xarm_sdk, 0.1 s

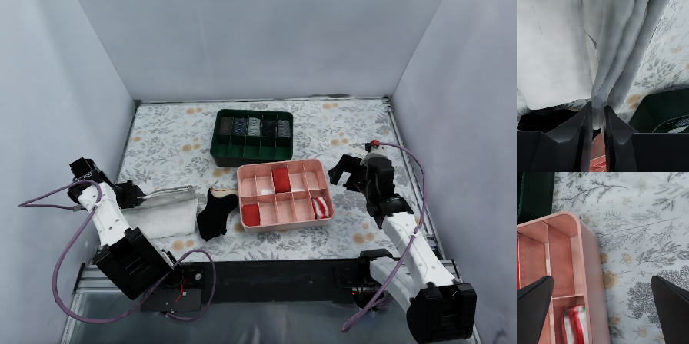R 291 -248 145, 85 15 -51, -4 -94 -34, 88. L 216 406 139, 34 3 -94, 93 12 34, 9. Camera -178 21 951, 51 1 -86, -1 -100 -2
right.set_servo_cartesian([290.9, -248.4, 145.2, -145.9, -52.2, -30.4])
right.set_gripper_position(845)
left.set_servo_cartesian([216.2, 406.0, 139.2, 160.2, 0.6, 97.4])
left.set_gripper_position(91)

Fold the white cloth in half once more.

right.set_servo_cartesian([291.0, -248.4, 145.3, -145.9, -52.2, -30.4])
left.set_servo_cartesian([186.1, 411.8, 126.3, 152.4, 0.6, 96.4])
left.set_gripper_position(0)
